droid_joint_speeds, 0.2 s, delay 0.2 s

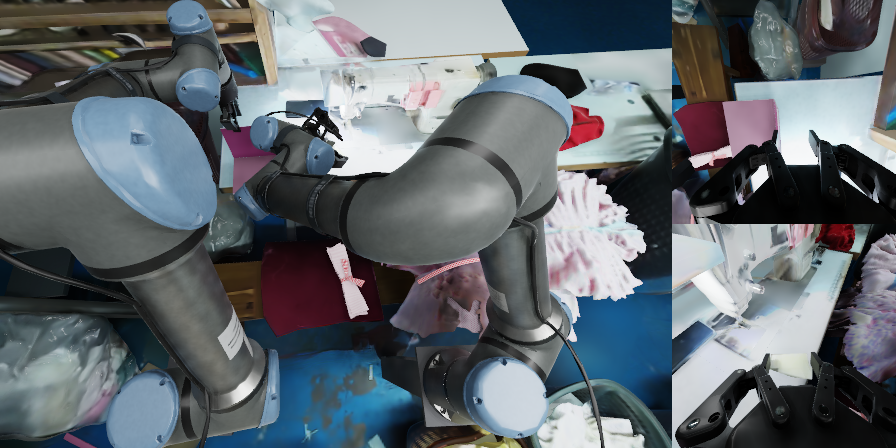R joints -42 -129 -93 -62 48 108, 639 -44 75, 38 -58 -72, -83 -56 1, 65. L joints -82 -120 -89 -56 90 -84, 696 251 148, 11 0 -99, 99 3 11, 50. Camera 79 -1 810, 40 -3 -92, -3 -100 2

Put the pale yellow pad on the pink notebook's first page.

[0.02, -0.01, -0.01, 0.11, 0.03, -0.13, 0.39, 0.00, 0.00, 0.00, 0.00, 0.00, 0.00, 0.43]
